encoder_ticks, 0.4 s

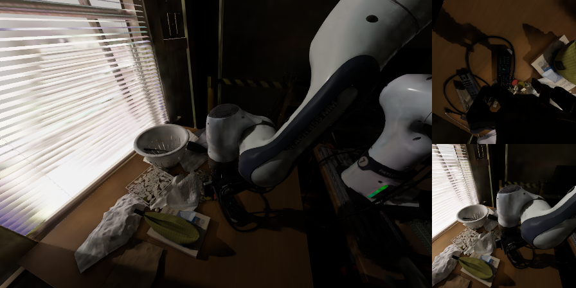R joints 35 30 -15 -123 15 150 62, 526 189 105, -3 0 -100, 79 62 -2, 80. Camera 476 481 596, 20 -74 -64, -97 -26 1
2448,2393,1880,651,2214,3753,2755,80

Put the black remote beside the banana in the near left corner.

2431,2376,1887,563,2240,3841,2726,80
